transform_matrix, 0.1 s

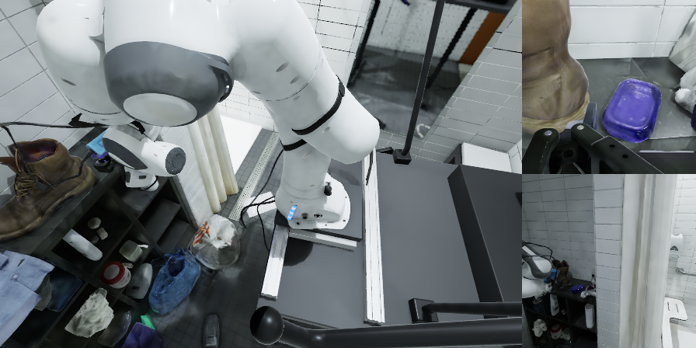R 606 -10 384, 89 -25 -37, -27 -96 2, 88. Camera 14 428 997, 14 -59 -80, -97 -23 0
matrix: 0.361 -0.265 0.894 0.606 -0.082 -0.964 -0.253 -0.010 0.929 0.017 -0.370 0.384; gripper: 0.088

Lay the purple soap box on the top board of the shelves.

matrix: 0.364 -0.279 0.889 0.592 -0.100 -0.960 -0.261 -0.012 0.926 0.006 -0.378 0.399
